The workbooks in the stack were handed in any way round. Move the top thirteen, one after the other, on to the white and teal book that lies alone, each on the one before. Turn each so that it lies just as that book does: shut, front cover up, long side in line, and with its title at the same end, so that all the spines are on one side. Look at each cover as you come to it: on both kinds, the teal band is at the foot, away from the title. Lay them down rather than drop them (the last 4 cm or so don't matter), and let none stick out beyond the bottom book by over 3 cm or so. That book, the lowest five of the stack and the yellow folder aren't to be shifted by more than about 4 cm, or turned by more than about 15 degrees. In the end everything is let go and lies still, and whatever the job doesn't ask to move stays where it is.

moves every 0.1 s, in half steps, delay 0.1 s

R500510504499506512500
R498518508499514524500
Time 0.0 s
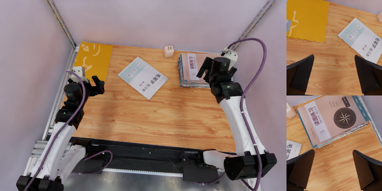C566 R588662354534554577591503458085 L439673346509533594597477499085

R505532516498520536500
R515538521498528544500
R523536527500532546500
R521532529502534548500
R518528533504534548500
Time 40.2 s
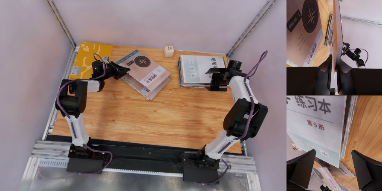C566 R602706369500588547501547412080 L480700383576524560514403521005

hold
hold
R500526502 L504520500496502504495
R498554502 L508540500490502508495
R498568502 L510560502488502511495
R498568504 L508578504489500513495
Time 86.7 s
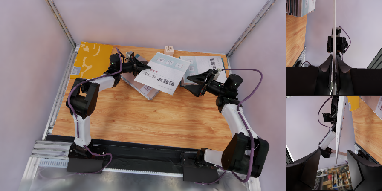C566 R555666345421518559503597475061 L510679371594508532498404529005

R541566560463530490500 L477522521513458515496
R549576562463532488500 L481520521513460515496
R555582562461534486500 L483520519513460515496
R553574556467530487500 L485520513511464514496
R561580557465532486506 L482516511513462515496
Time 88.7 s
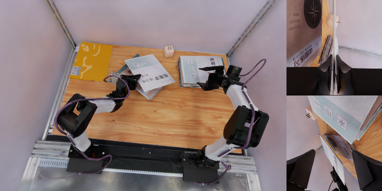C566 R589697372475569568502571430083 L495696370527527592510404526005

R557578479461520482500 L478484511518464509496
R551572478463520484500 L479486513516466509496
R547568478465518486500 L481488513514470509496
R537562476469514489500 L485492513512478507496
R535560476467512489500 L489494513512478507496
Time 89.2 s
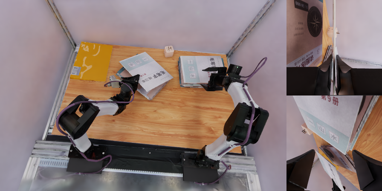C566 R595702372487577563502564423083 L492695369510524597512403523005

R533556478467514489500 L494498510510476508496
R535556478465514488500 L500500508510474510496
R531556477467514487500 L502502510510478510496
R525556477467512489500 L505504514508478508496
R519554477467512489500 L507500520508478508496
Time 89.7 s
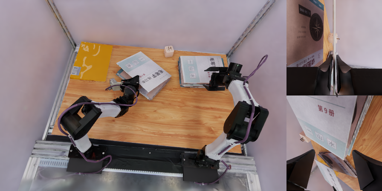C566 R599703372495581558501558419083 L492696367499522597514404522005

R517550479472510493500 L509494520510482506496
R513548477474508495500 L511496520508488504496
R507548476476506497500 L505502518506492504496
R505548476478504499500 L505502518504492504496
R503546478478504499500 L505502518506494502496
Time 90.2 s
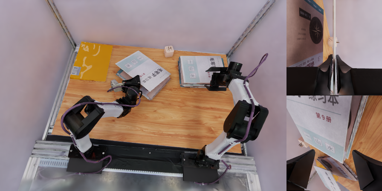C566 R601704371499583555500555417083 L492695368494520598514403521005

R501540480480502501500 L507502518504494502496
R499528484486502501500 L507502514
R500510490492502500500 L504498510
R500498496 L502494504
R500496500 L502494502
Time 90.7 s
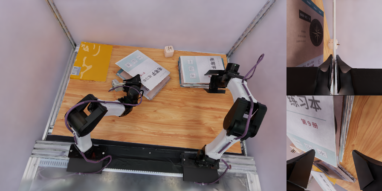C566 R601710368500588547499547412083 L493695370491519598515403520005

R500496502
R500496502
R500496502 L502504498
R500496502 L502504498
R500496502
R500496502
R500496502
R500496502
R500496502
R500496502
R500496502
R500496502
R500496502
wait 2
R504522508502494500500 L492524504496500504496
R507546514502490500500 L484546509490500508496
R507562512502490500500 L486564509488500511496
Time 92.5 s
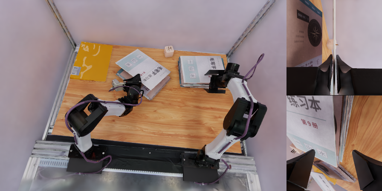C566 R602710370501587548499549413083 L493697370491519598516403520005

R502578506498490500500 L492570508488500511496
R499584488496494500500 L488570505488500511496
R499584476494494502500 L486564503490500508496
R498588456494496502500 L486548501488498511514
R501590444494496502500 L482556499481498517514
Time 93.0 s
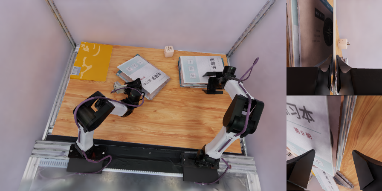C566 R602719371499586550502550414083 L493707370491524597520405525005

R503578424494496500500 L484562499473500523527
R503574396486498501500 L484564499469500527516
R502570374476498501500 L480552495465500530522
R502568358470498501500 L475542489465498530512
R500560358470498501500 L459540470469498525509
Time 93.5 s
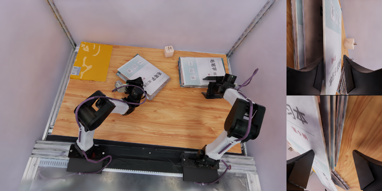C566 R602720366499580560503560420085 L494711371489531594527410533039

R498556356470498501500 L444530452477498519500
R495528382470498503500 L438516447485498513500
R494504408470496503500 L435512445488498511500
R491480432472496503500 L442508449490498508500
R494454452478496503500 L446506452490498508500
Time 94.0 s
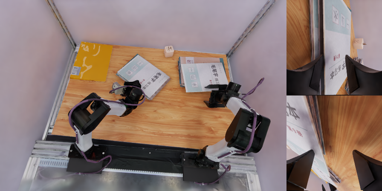C566 R602719351499584555502555416085 L489713365487537592533414540044

R501448482500498500494 L444484448500498500500
R506450504518500499494 L439468443508498496500
R506474504520500501500 L444472448508498496500
R507498518528500503494 L468482463504500496500
R505514532536500504494 L489498478498502498500
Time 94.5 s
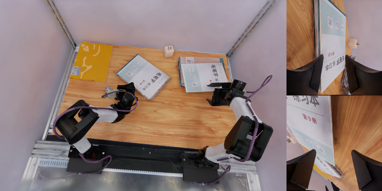C566 R603709351500581559504559419078 L482705358489533594528410534044

R506516548546500506490 L507512478492506500506
R509510562554500506493 L521512473490508500506
R513506573558498503490 L543500472490512498508
R513504575560498503494 L557488473492514496500
R510496554560498501460 L565478477492514496507
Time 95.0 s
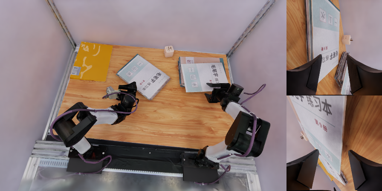C566 R603712360498564577502577436065 L487702356495531595523408531051

R509488530562500501460 L565480477492514496500
R506480508552500502460 L561486477490514498507
R508466502548500500472 L561488475490514500500
R508456504536498498479 L561492475490514500506
R506472494520500499485 L563496475488514503500
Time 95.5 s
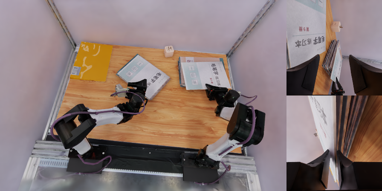C566 R604711365498538593502593462013 L503691354506527596516405526061

R503490484502500504490 L563500477488514503507
R501494480492502504493 L563508479488514505505
R501480484488502503494 L563516479488514507507
R502470490486502503495 L565520479486514509500
R492468490488514503500 L565516479488516509506
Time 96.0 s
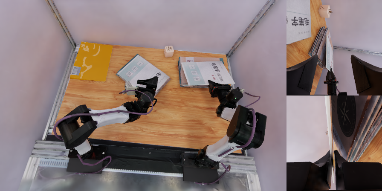C566 R604701366498530595502595470005 L519681351518524595509403523071

R480470491492526502500 L567512479488516507500
R457468484496532500496 L561516481488514507507
R437462479500528500496 L557518481488514509505
R443458479504526498496 L547524484490512510500
R451450480508526496496 L541528484490512510500
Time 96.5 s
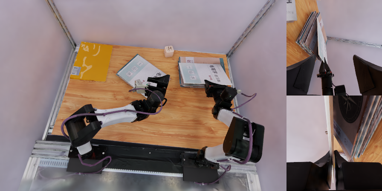C566 R595697364506536593499593464005 L532675350526522594504403522078

R455446482510528494496 L539528486490512510500
R457448482510528496496 L535530486490512510500
R453444484512526495496 L533528486490512508500
R455442484514524497496 L529530487492512508500
R457444486514524497496 L527532487492512508500
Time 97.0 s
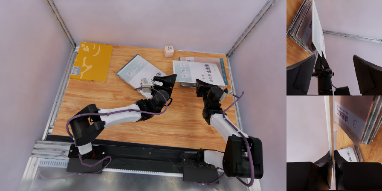C566 R580689360514535593500594465005 L540671348532520593501402521078

R473452489514520497496 L522536489492510510500
R482452493514520497496 L518532491492510508500
R488452499516518499496 L516530493492510508500
R486446501518518499496 L514528493494510508500
R484440505520514501496 L514530493494508508500
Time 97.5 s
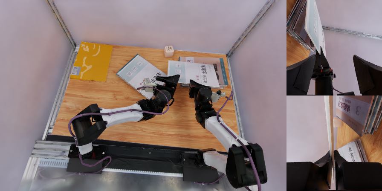C566 R570687357520534592501594465005 L543670347536520591500402521078

R486436507520512501496 L512532495494508508500
R500438510520512503496 L508532496494506508500
R501436512520512503496 L508530496494506508500
R501438512520510503496 L506530496494506508500
R494438510520510503496 L506530496494506508500
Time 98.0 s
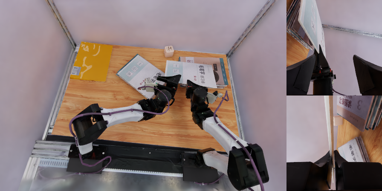C566 R567685356522534592501594465005 L545670347538520590500402521078

R490438510520508503496 L506532498494504508500
R490438510520508503496 L504532498494504508500
R497438512520508505496 L504532498494504508500
R503442512520508505496 L502532498494504510500
R509444512520508505496 L502530498494504510500
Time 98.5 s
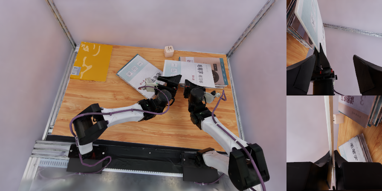C566 R564684356522533592502594466005 L546670347539520590499402522078

R509446512520508505496 L500526498494502508500
R507446512520508505496 L498520500496500508500
R507446512518508505496 L496514500
R507448512518506505496 L496506502
R502454510516504505496 L496502502
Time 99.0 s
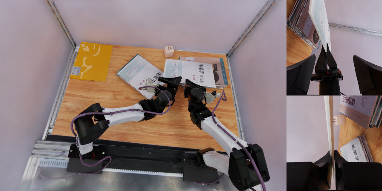C566 R565681356524530592501595469005 L546674346540523589504403524078

R500468508512502503496
R500488504506500502496
hold
R498508500
R498510500
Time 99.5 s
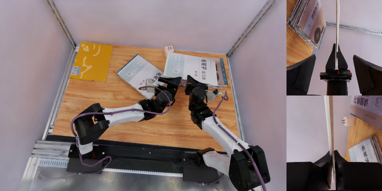C566 R565676358525524594498597476005 L546674346540524589504403524078

R498512498
R498512498
R498512498
R498512498
R498510498
R498512498
R498512498
R498510498
R500510498
R500510498
R500510498
R500510498
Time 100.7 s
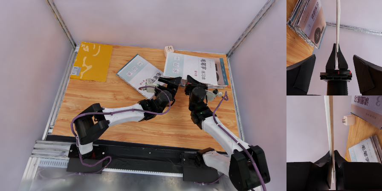C566 R564676358524524594498597476005 L546674346540524589504403524078

R502510500
R502510500 L505502530498500498500
R502508500 L513506557496498496500
R500508498 L514506553
R500504498 L515516565
L515522565
L521516557496504502487
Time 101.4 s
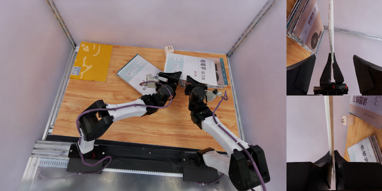C566 R564677358524525594499597474005 L548674356538523590501403524078

L516518547496506502487
L509518522496506504460
L508514506496506504460
L508510500496506504460
L506510500498504504466
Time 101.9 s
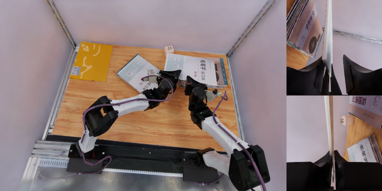C566 R564677358524525594499597474005 L549675362538523590500403525029

L506508500498504504476
L506500502500504500490
L506496502
L504496502
L504496502
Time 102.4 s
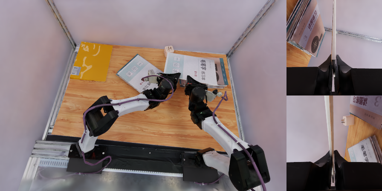C566 R565677358524525594498597475005 L549677362539525589502403526005

R498502496498500498521 L502498502
R496502492498500498521
R490494462498500498538
R485488435498500498522 L500482502502498494496
R487488431498500500515 L500478500502498492496
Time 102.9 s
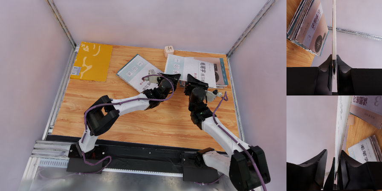C566 R562674354522523595499597477043 L550680362541527587507404527005

R497496424494506498516 L488474503504508490496
R501506424492508498515 L474478503506518490496
R503528438486508497511 L474478503506518490496
R513552467476502495505 L450480506508518490496
R522574499466498496500 L436462507509520488496
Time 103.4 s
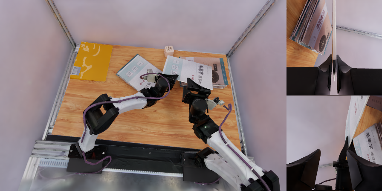C566 R558666342519518597498598482059 L547685364544530584510405529005

R521588513460490496500 L428452505511522483496
R531586523458488500505 L420446512513522483496
R537574528460488504505 L421444514515522483496
R542564534462488504500 L428450507515524483496
R542560536462486504505 L430458503513526485496
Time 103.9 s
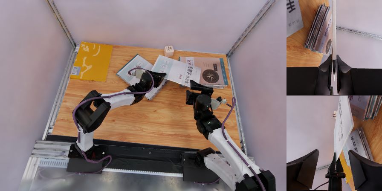C566 R568680346518538591498592462067 L528689370551532580512405530005

R540560534462486504505 L432462499513528487496
R541560532462486504500 L434462497513528487496
R541562530462486506505 L430462499515528487496
R543562530460486506505 L430462499515528487496
R543562528462488506500 L434464497516528489496
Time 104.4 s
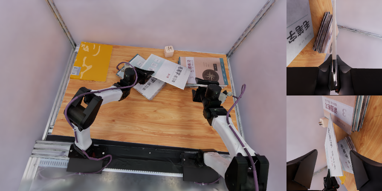C566 R577689353514554583498584446074 L514692375558532575513406530005

R543562528460488506505 L434466495516528489496
R545564524460488506505 L434470495514528491496
R545562524460488508500 L436476493514530491496
R549566522458488508500 L434484495512528493496
R547566518456490508500 L436494495510528494496
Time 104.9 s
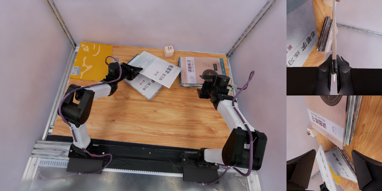C566 R589699362509570570499571429080 L495692381566528570513404526005

R545564514458490508500 L446502492506528496496
R528550501466492508500 L469506487504524496496
R522542497468494507500 L481506489504524496496
R518534495470496507500 L488498493504522496496
R522530503472496507500 L484494497506522496496
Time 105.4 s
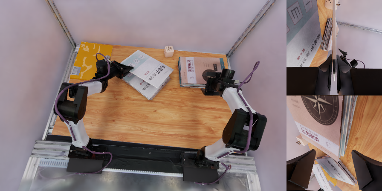C566 R596706367505581559501559419080 L485694382571527565514404524005

R522532499474498507500 L482494499504518496496
R518532491474498507500 L484496497502516496496
R514528489478498507500 L492500492500514496496
R512522493480500507500 L498502490500514496496
R514520495482500507500 L498502492498514498496
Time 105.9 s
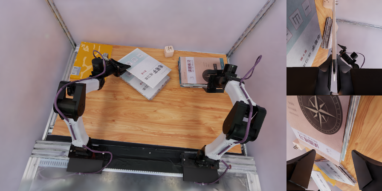C566 R599708370503585553502553415080 L480694384574525563514403521005

R514520495482500507500 L494502494498512498496
R512522493482500507500 L494500496498512498496
R507520488484502507500 L498500492498510496496
R503518486486502507500 L503504488496510496496
R501516484486502507500 L507504484496510496496
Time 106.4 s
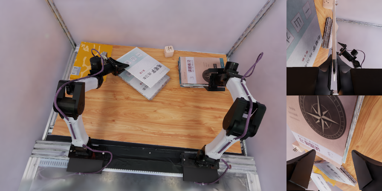C566 R601709372502586551502551414080 L478693386575524562515403519005

R501516484488502505500 L507502486496510496496
R503514486488502505500 L507502486496510496496
R503516486488502505500 L507502486496508498496
R503514488490502504500 L505502488496508498496
R502510490492502504500 L504502492
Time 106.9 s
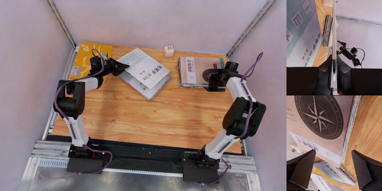C566 R601710370501588548501548412080 L479694385577524559515403520005

R500504492 L502502496
L500500498
hold
hold
hold
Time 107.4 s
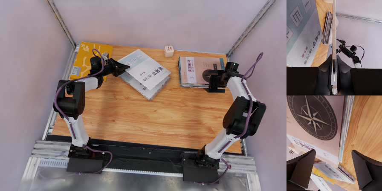C566 R601711369500589545500545411080 L480694384578524557514403521005

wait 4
R500524506502502500500 L502524510496496504496
R498548510502506498500 L505550518492494508496
R498564508 L507570518490494510496
R496576500 L507584514487494513496
R494576490 L502582504487496513496
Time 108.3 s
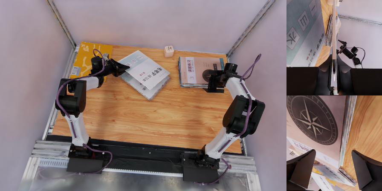C566 R601715370500588547499547412080 L479700386577528558517404524005

R493568488 L500572500491496512496
R495568472 L500558498489498515514
R494580452 L500558494481498517514
R491578422490502498500 L500564494471496521527
R491574398482502501500 L502564494469496525516
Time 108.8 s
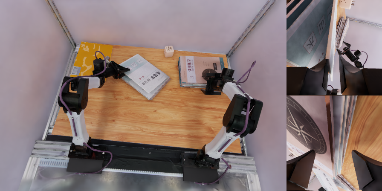C566 R601721372501583557499557418081 L478709387575536556523407529021

R490570376474502501500 L499552488467496527522
R490568358468502501500 L499542480467498527512
R487562354466500502500 L486542459471498521509
R485556355466500502500 L471538441479498517500
R485530379466500502500 L465528436485498513500
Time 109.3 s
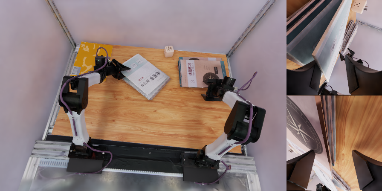C566 R602721361502581559498559419082 L478713386570550551532414540044

R486504403468498501500 L465512434490500510500
R485478425470498501500 L461496444494498508500
R489456442476498499500 L462490446496500506500
R497448472498498498500 L463472440504500498500
R504444502520500495500 L463454432512502489500
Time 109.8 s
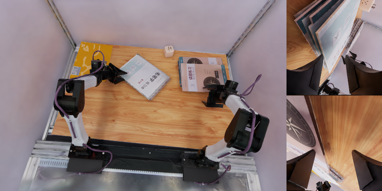C566 R600717350499587549497549413082 L471712379568553551534416543044

R504460508526500495500 L471456437511502487500
R505482522536500494492 L488464456509506488500
R504496534546498496492 L507478472505510488500
R506500550556498495488 L519494475497512488505
R509490564564500497493 L521498477493512488505
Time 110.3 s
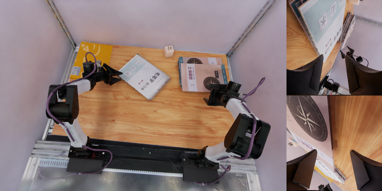C566 R601715353502577563498563423072 L467704374573543553528410534045

R511482576568500495490 L523498483491512488507
R511482578570500497494 L528496489491512488500
R509476558568500495460 L534492494491512486505
R506468536568500495460 L536496494489512486500
R503456514560500495460 L540498492489514486505
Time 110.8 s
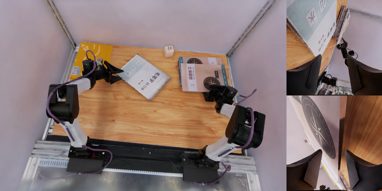C566 R603718364502553585497585447029 L470699375579536550523408531053

R500454502550500494471 L544496492489514486500
R500458498534500496476 L544494492489514488506
R498476490518500499482 L544494492489514488500
R493492482500500502489 L542494494489514488506
R491498478488500503493 L542496494489514488500
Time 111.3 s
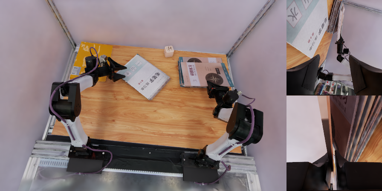C566 R604706367503528596500596472006 L476694376585530544519406528061

R493482482486502503494 L542498494487514489506
R494462490486502503494 L542496494489514488500
R469458487488490507494 L542496494489514486505
R447454484492476510495 L542494494489514486500
R421454478497466512495 L540496494489512488505
